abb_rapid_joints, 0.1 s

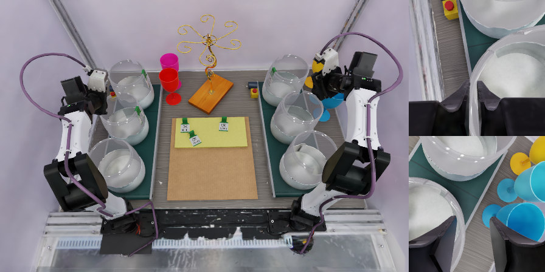R joints -20 94 91 -43 -29 -44, 428 -395 246, 74 25 -62, 48 -85 23, 41. L joints 19 86 71 -24 16 25, 409 409 194, 78 -2 -62, -16 -97 -16, 8. Camera -169 8 955, 49 2 -87, -1 -100 -2
T_ROB_R: MoveAbsJ [-20.1,93.9,91.2,-43.1,-29.0,-43.8], vmax, fine, tool0;
T_ROB_R: g_MoveTo 41.1;
T_ROB_L: MoveAbsJ [18.8,86.3,70.7,-24.4,15.8,24.9], vmax, fine, tool0;
T_ROB_L: g_MoveTo 7.7;

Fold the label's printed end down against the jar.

T_ROB_R: MoveAbsJ [-20.1,93.6,91.2,-43.4,-29.1,-43.8], vmax, fine, tool0;
T_ROB_R: g_MoveTo 40.1;
T_ROB_L: MoveAbsJ [18.9,86.3,69.6,-23.3,16.3,24.9], vmax, fine, tool0;
T_ROB_L: g_MoveTo 0.0;
